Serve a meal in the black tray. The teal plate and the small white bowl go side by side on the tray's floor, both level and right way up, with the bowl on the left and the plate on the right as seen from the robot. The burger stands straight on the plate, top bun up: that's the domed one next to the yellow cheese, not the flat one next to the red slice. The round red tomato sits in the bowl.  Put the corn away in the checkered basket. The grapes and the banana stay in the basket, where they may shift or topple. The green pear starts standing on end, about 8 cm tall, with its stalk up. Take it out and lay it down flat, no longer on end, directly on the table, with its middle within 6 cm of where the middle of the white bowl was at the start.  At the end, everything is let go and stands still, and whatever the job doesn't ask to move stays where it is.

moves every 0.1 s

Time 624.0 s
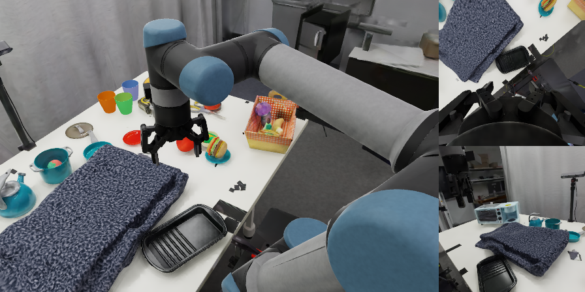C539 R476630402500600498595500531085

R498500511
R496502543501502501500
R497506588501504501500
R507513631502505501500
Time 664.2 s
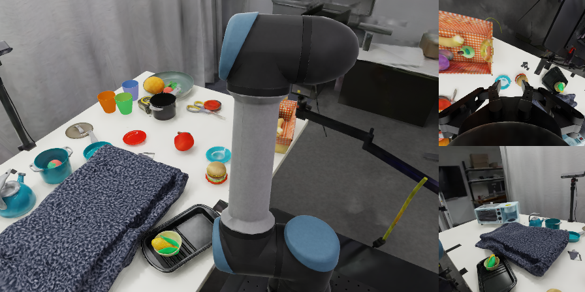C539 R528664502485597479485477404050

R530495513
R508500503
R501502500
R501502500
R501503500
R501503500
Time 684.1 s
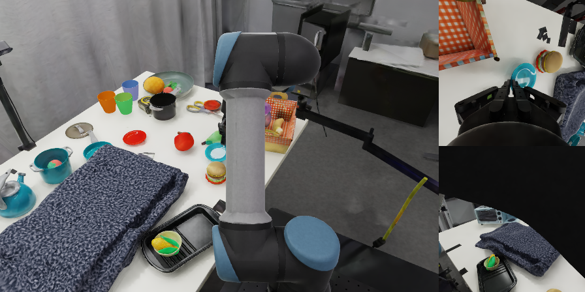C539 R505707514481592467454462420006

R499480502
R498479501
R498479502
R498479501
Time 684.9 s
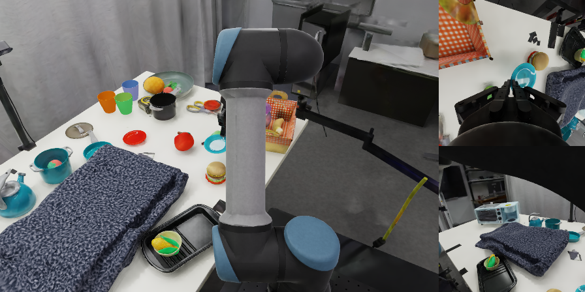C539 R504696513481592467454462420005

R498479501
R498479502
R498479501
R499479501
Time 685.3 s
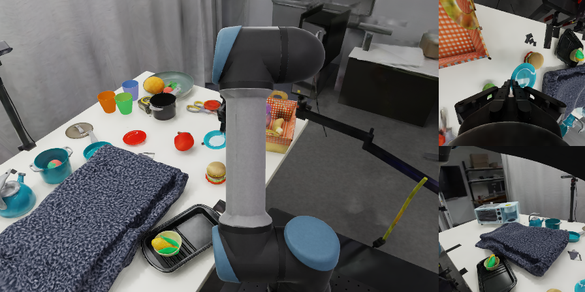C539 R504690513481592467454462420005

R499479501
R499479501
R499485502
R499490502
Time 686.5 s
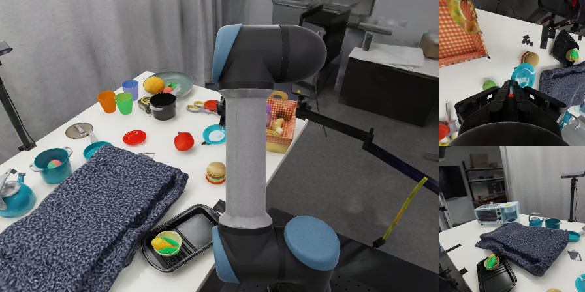C539 R503685513481593468454462420005

hold
hold
hold
R497499494
R489497477500497500495
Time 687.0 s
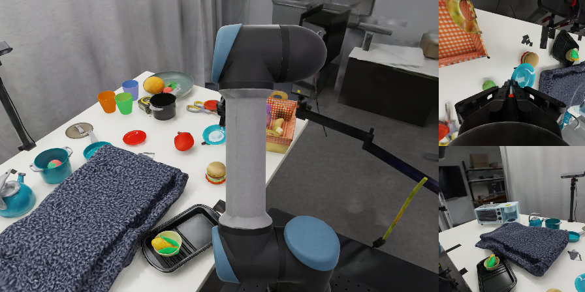C539 R503684512481593467454462420005

R478494452499493500495
R468492425499488500495
R465493405498486500495
R466496389498485501496
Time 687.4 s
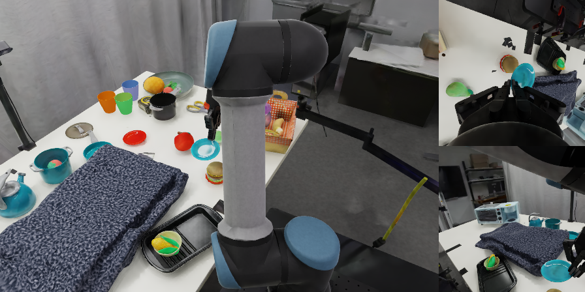C539 R492682485486592464465461415005

R472500381498484501496
R480504379498484501496
R488508385499485500495
R496510398499487500495
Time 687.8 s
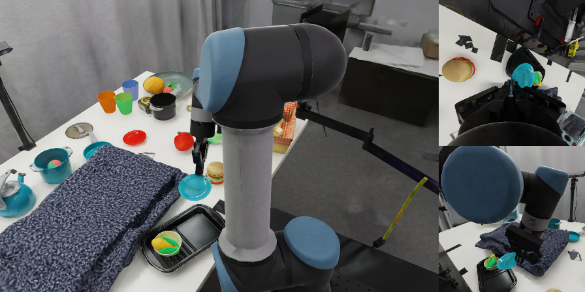C539 R484683442492591459482459411005

R500510420499490500495
R502508449499493500495
R501505477499497500495
R501502495
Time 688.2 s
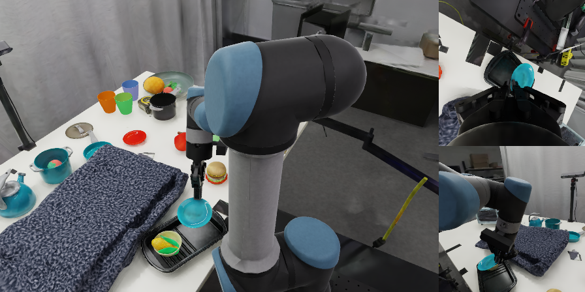C539 R484686425495591458489458410005

hold
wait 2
R501506501
R501511501
R501515501
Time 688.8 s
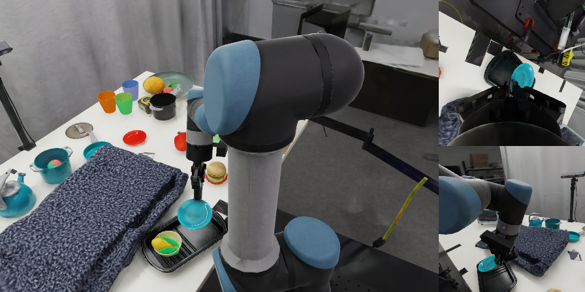C539 R484688425495591458489458410005

R501516501
R501516501
R501517501
R501517501
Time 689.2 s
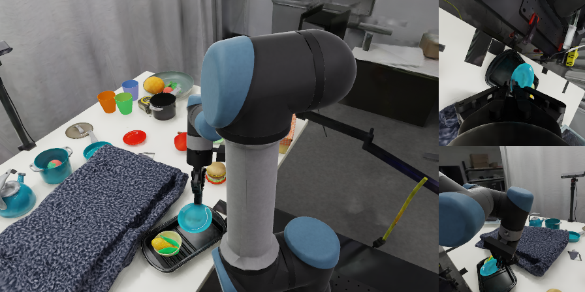C539 R484693426495591458489458410005

R501517501
R502516500
R502516500
R502517500
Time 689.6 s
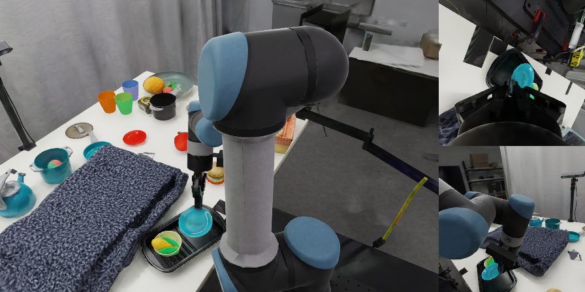C539 R484698426495591458489458410005

R501517501
R501516501
R502515501
R502514501
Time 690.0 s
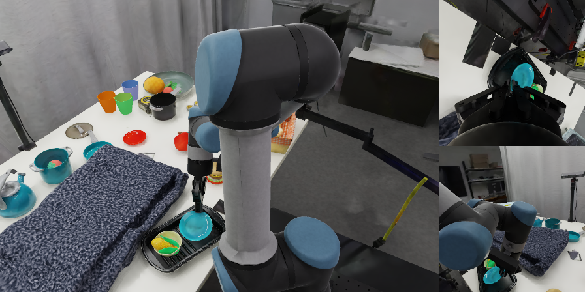C539 R484703427495591458489458410005

R502513502
R502513503
R502513503
R502513503
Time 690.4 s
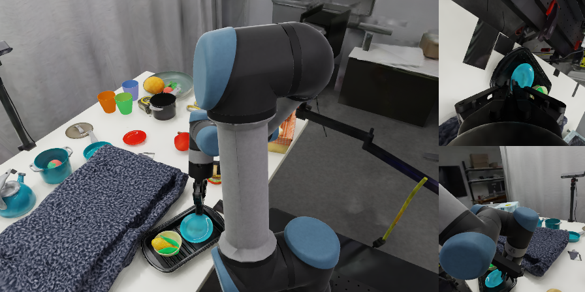C539 R484707428495591458489458410005

R501513502
R501511501
R501509500
R502505499
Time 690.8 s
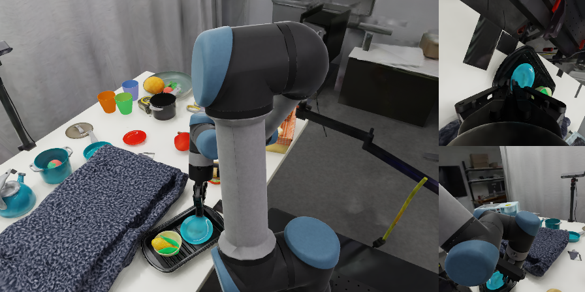C539 R484711429495591458489458410005

R502504499
R502502499500500500514
R501502499500500500511
R501501499500500500511
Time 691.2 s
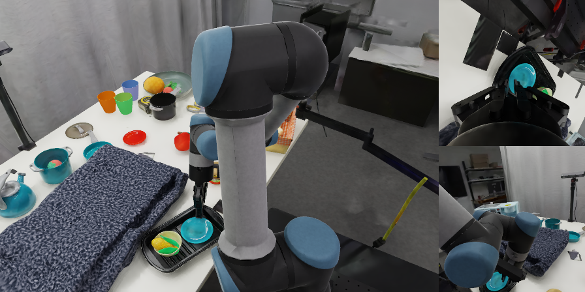C539 R485711429495591458490458410015

hold
R501496501
R501491503
R501487506
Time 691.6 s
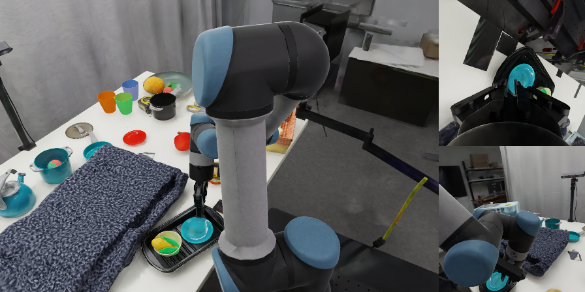C539 R485709429495591458489458410016

R501487507
R500486507
R500485506
R499484505
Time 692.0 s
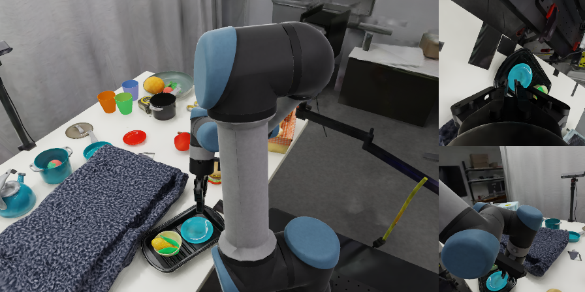C539 R485705431495590458489457410016

R500485504
R499485503501500500533
R500485503501500500533
R499489502500500500533
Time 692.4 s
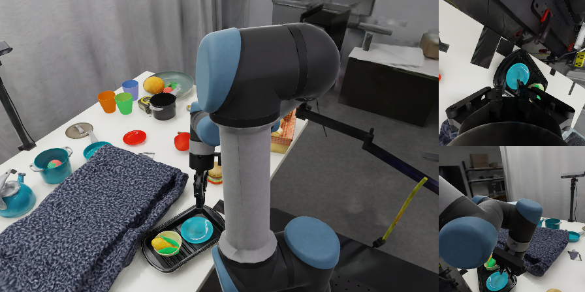C539 R485700431495590458489457410035

R499494502500500500521
R499498502500500500508
R499498502
R499498502
R499498502
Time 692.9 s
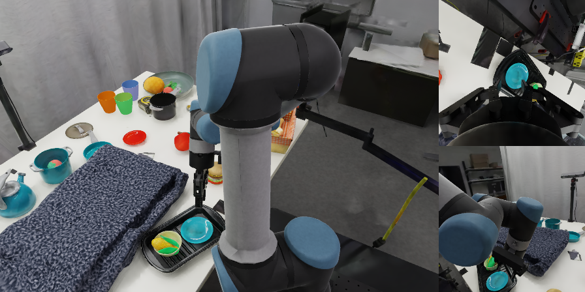C539 R485700431495590457489457410049

R499499502
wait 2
R496501496502499500500
R485502486507498497500
R472504471513496495500
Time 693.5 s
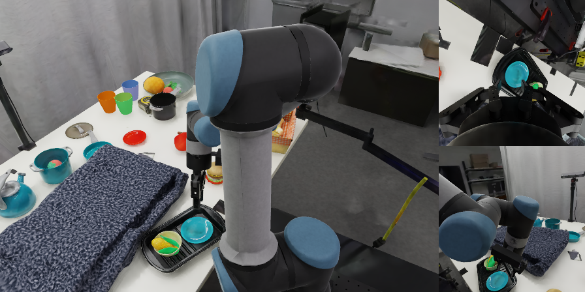C539 R482700429498593462490462408049

R461504456518495494500
R458502445521494496500
R459499440522495499500
R466497441521496502500
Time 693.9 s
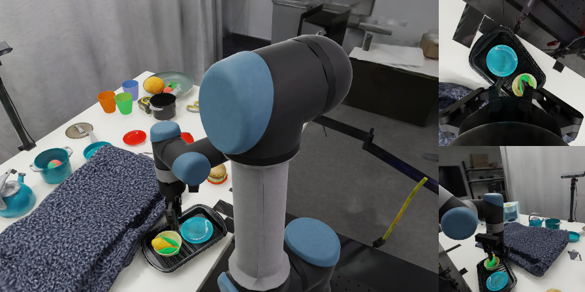C539 R467700411503599487495487401049

R475496449517497504500
R485497465511498503500
R494499483505499501500
R500501495
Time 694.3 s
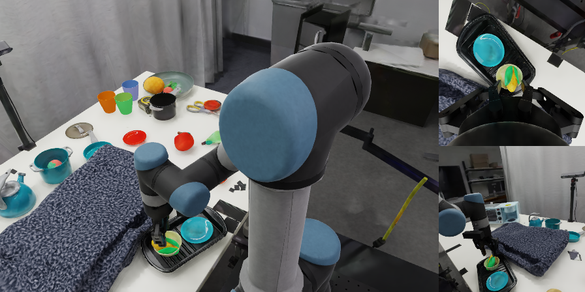C539 R461699400500600500497500400049

R502501498
R502501498
R502501498
R502501499
hold
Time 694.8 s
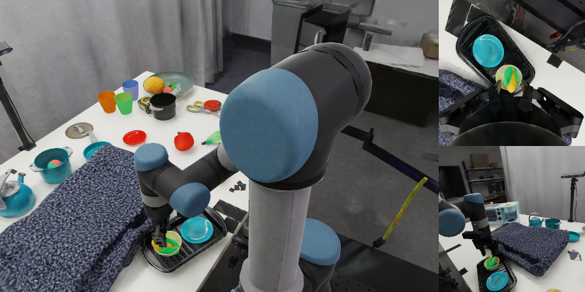C539 R462699400500600500497500400049

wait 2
R501505501500494500500
R502509502500487500500
R502513502499486500500
R502513502499490500500
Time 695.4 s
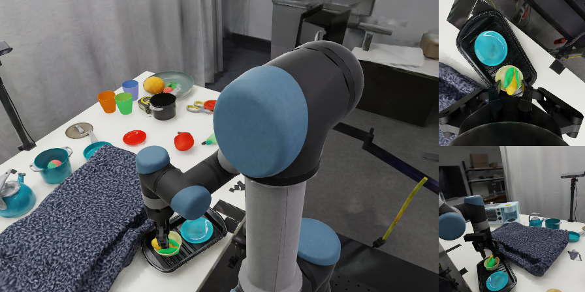C539 R462702400500600500510500401049

R501514501499496500500
R501514501
R501512500
R501510500
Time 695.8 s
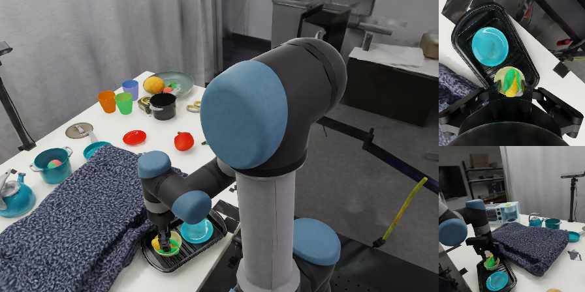C539 R463706400500600500513500401049

R500508500
R500508500
R500505500500501500460
R500503500500501500460
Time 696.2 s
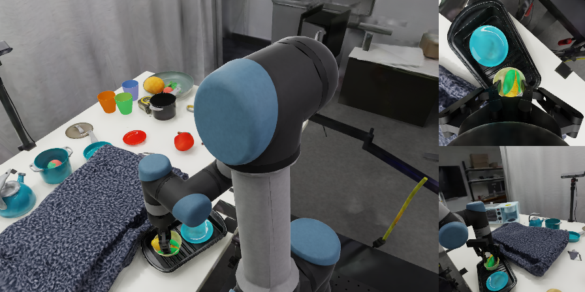C539 R463708400500600500512500401041

R500501500500500500460
R500501499500500500466
R500496499500500500469
R500491499500500500469
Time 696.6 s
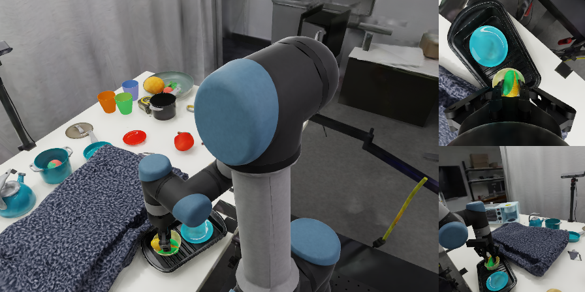C539 R463707400500600500512500401031

R500486500500500500469
R499485501
R499485501
R499485501
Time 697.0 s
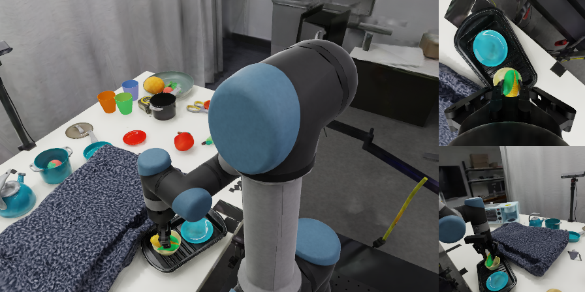C539 R463703400500600500512500401031

R499485501
R498484502
R498484502
R498484502
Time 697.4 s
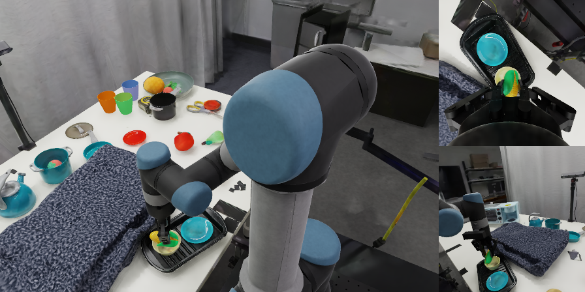C539 R463698400500600500512500401031

R498484502
R498484502
R498484502
R498485502
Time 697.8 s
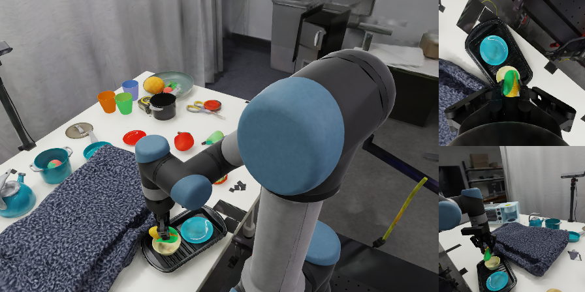C539 R463693400500600500512500401031

R498489502
R498494502
R498498502
R498498502
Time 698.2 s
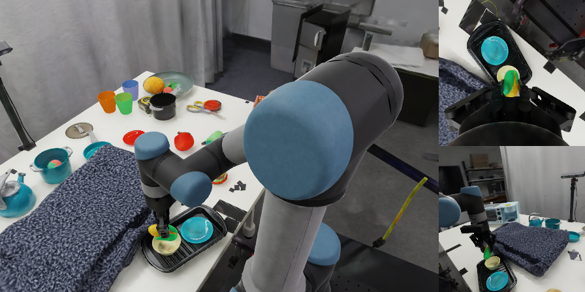C539 R463691400500600500512500401031

R498498502
R499499501
hold
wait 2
R498498507
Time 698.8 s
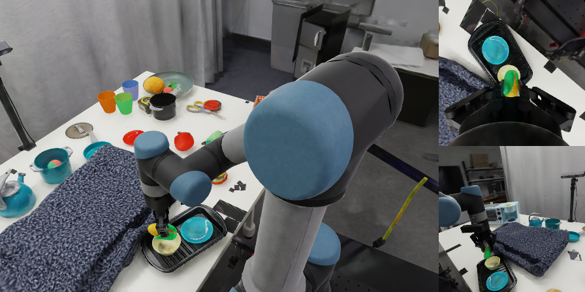C539 R463691400500600500512500401031

R495494526499501500490
R493487555498503501490
R495481586496506502490
R503476614496507503490
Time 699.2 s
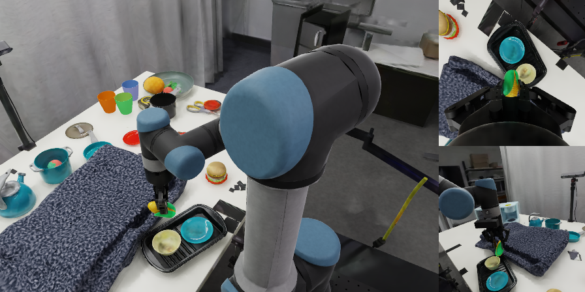C539 R461685422498600498508498400031

R517472636496509503490
R539471650496509504490
R533481599497507503490
R550482602497507504490
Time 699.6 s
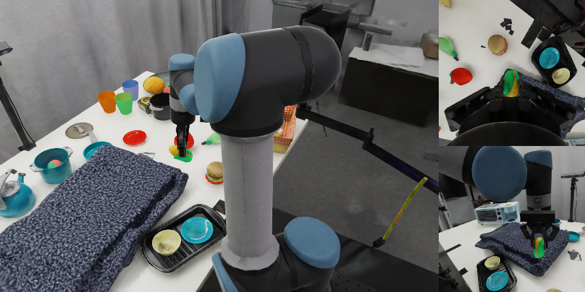C539 R472676466494600494498494400031

R571479610498508504490
R566481600498507504490
R579483589499507504490
R596483586499507505490
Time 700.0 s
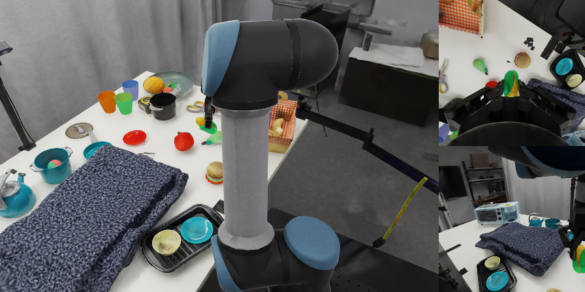C539 R497669501488599493490492401031

R588485577500507504490
R590488561500506504490
R594488552501506504490
R621485561501507505490
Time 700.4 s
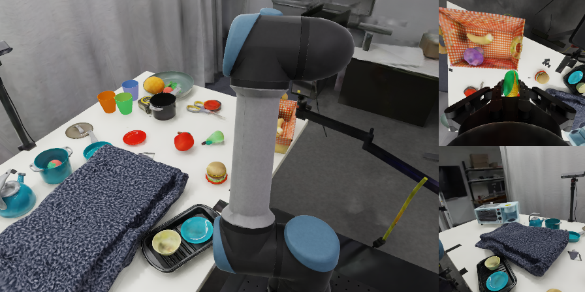C539 R533663526482598495482492402031

R596490539501506504490
R562495522500504503490
R528499509
R507502502
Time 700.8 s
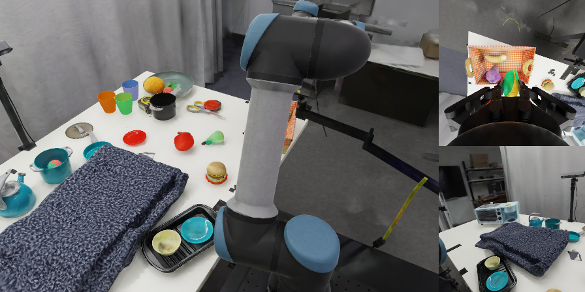C539 R554661533479598497478492403031

R500502499
R500502499
R500502499
R500502500
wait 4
R500517501499505503490
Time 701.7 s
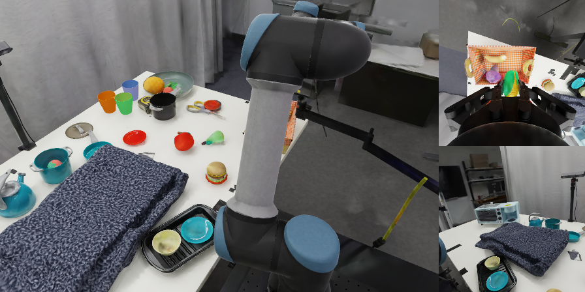C539 R554661534479598497478492403031

R500552502497516509490
R499582500495527515490
R499576498495526515490
R499542498497514509490
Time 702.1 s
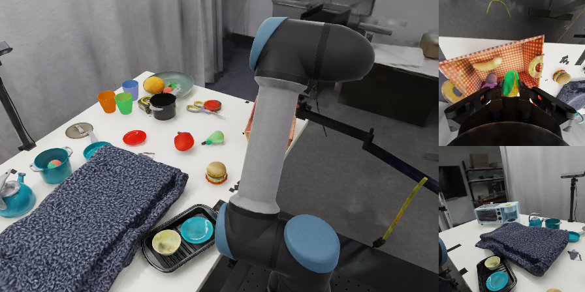C539 R553685533463593500455482413031

R500512499499504502490
hold
hold
hold
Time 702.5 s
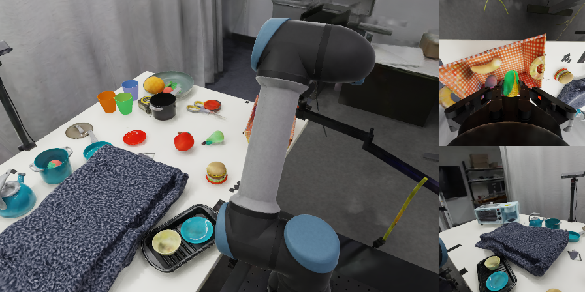C539 R554686533463593500453481414031

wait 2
R498504501
R497509501
R497514500
R497515499
R496516499
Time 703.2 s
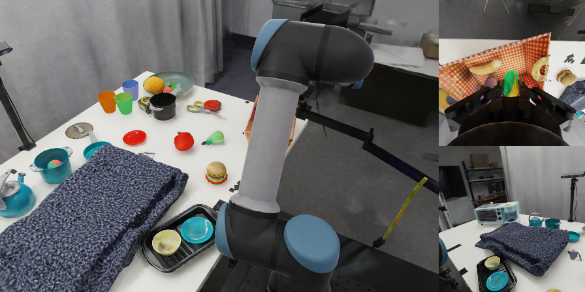C539 R553690534463593500453482413031

R496517500
R496517499
R496517499
R496517499
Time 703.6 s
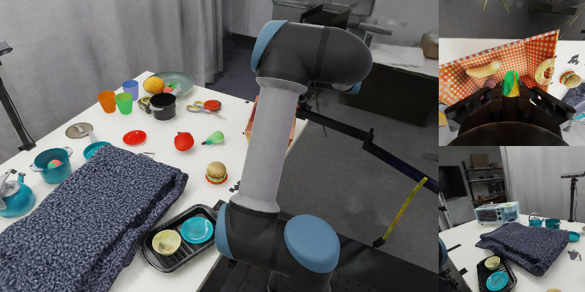C539 R552695534463593500453482413031

R496517500
R496517499
R495517499
R495517499
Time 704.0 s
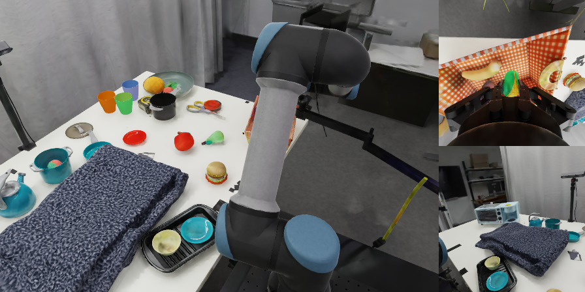C539 R551700534463593500453482413031

R495517499
R496515499
R497513499
R497511499
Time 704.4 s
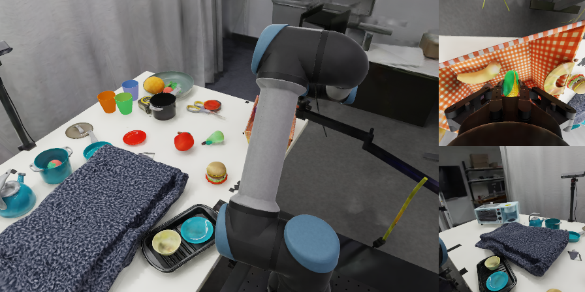C539 R550705534463593500453482413031

R497511499
R497508499
R498504499
R498502499499500501516
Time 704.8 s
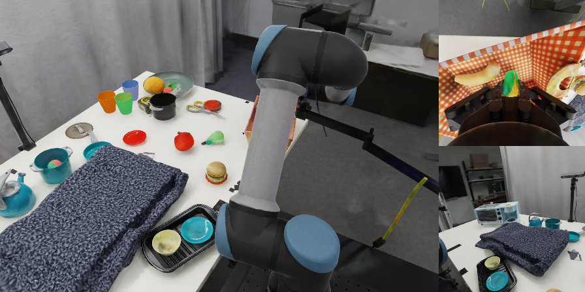C539 R550706534463593500453482413031

R498502499499500501516
R499502499500500500516
R500501499500500500511
R501495500
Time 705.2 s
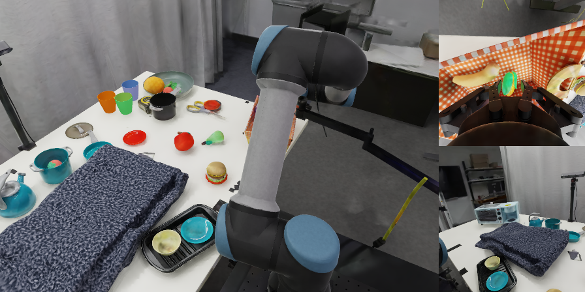C539 R549707533463593500454481414047

R501489500
R503485501
R504483501
R505482502
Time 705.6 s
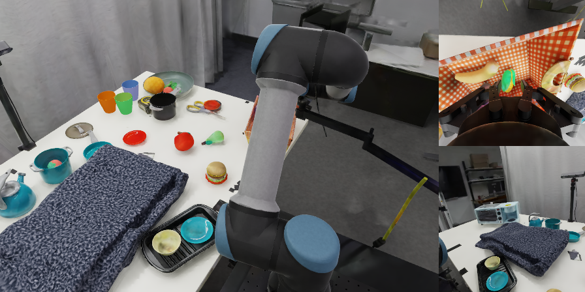C539 R550703533462593499454480414047

R506482501
R506482502
R506482502
R506481502
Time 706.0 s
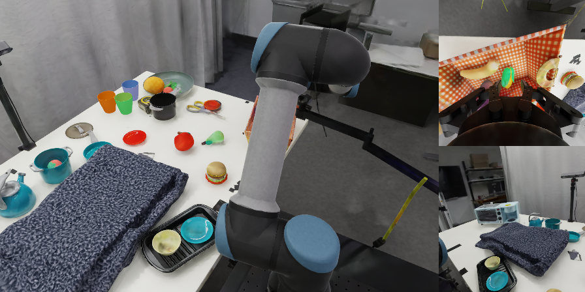C539 R550698533462593499454480414047

R507482502
R507481502
R506482502
R506481501501500499538
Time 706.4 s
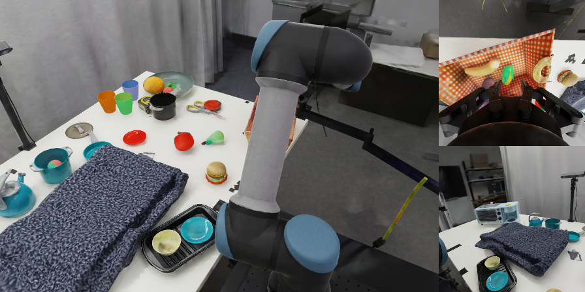C539 R551693533462593499454480414047

R506481502501500499538
R505486502501500500537
R504492502501500500525
R504496501501500500513
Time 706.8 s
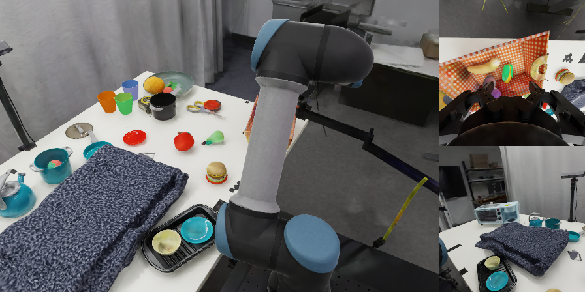C539 R552690533462592499454480413084

R503497501
R503497501
R502497501
R502497501
R501498501
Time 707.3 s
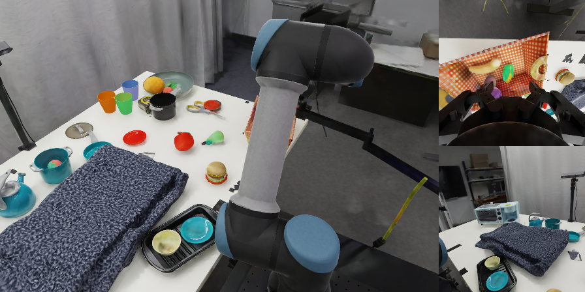C539 R553689533462593500454481413085

hold
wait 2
R479475498501496497500
R438430490502489492500
R420410484503486490500
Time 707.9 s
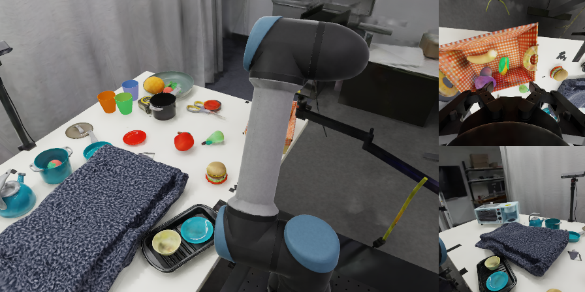C539 R541675532467595498460485410085

R445439487502491493500
R482480495501497498500
hold
R498501500
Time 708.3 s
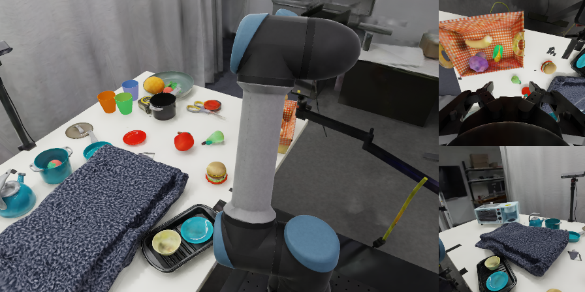C539 R532665529471596498464487408085

R499501500
R499501500
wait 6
R485508500500497498500
R449525499500491493500
R403548493501483487500
